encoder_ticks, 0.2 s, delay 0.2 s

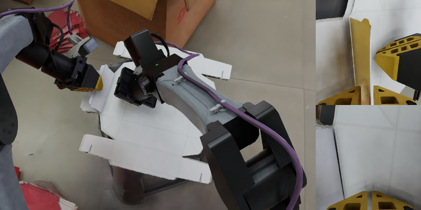R joints 35 133 95 -29 -23 48, 385 122 13, 7 53 -85, -12 -84 -53, 0. L joints 11 135 99 -73 44 26, 391 188 42, -10 -72 -68, -9 -68 73, 7. Camera 118 7 700, 34 4 -94, 10 -99 0
2451,3558,3126,1720,1788,2598,0,2170,3579,3175,1215,2546,2346,7

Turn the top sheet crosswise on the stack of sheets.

2421,3496,3086,1648,1806,2556,0,2095,3492,3108,1332,2351,2194,7
